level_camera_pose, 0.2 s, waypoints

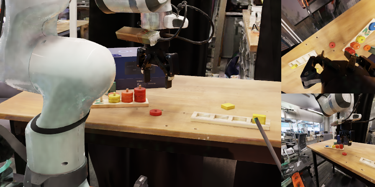R 49 318 1125, 2 100 1, -68 1 74, 81. Camera 407, 0 29 96, 100 0 0
R512580531502600501432501574081

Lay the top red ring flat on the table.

R511580531500600500432500573080
